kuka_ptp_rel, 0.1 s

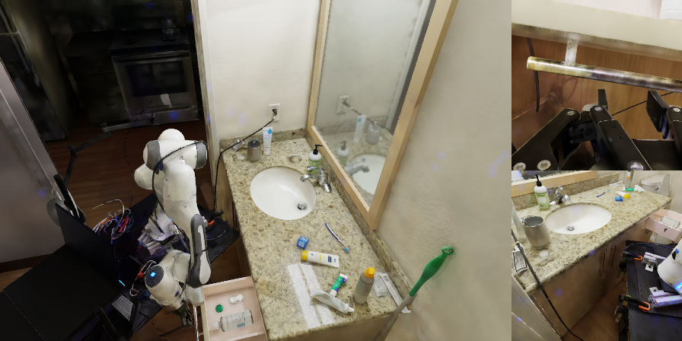R joints -97 33 -27 -127 53 146 40, 437 -286 -80, 12 18 -98, 87 -49 2, 43. Camera 1041 -589 1211, -49 58 -64, 76 64 0

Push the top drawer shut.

PTP_REL {A1 0.26, A2 -0.04, A3 0.12, A4 -0.07, A5 0.07, A6 0.16, A7 0.27}
GRIP(42.3)
